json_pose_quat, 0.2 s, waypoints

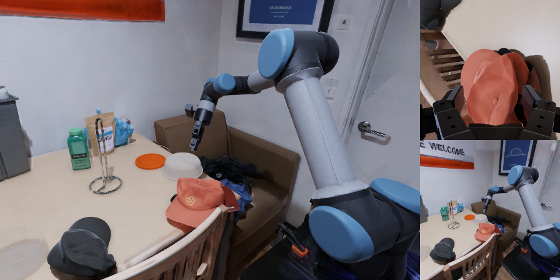R 663 76 215, -31 58 -76, 54 -55 -64, 60. Camera -55 636 666, 67 -61 -42, -65 -76 7
{"arm": {"position": [0.663, 0.076, 0.215], "rotation": [0.344, -0.879, -0.326, 0.046], "gripper": 0.060}}

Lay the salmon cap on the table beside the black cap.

{"arm": {"position": [0.617, 0.028, 0.176], "rotation": [0.405, -0.849, -0.325, 0.101], "gripper": 0.059}}
